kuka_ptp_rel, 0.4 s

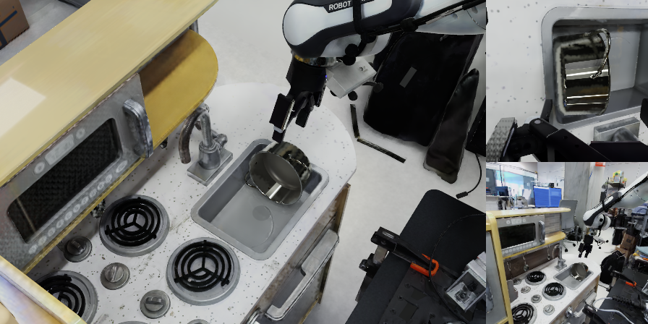R joints -45 70 24 -71 -7 126 -29, 636 -262 93, 0 36 -93, 0 93 36, 84. Camera 245 409 997, 37 -49 -79, -80 -60 0

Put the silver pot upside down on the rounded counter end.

PTP_REL {A1 0.76, A2 3.35, A3 -0.65, A4 1.85, A5 -0.22, A6 1.55, A7 -0.51}
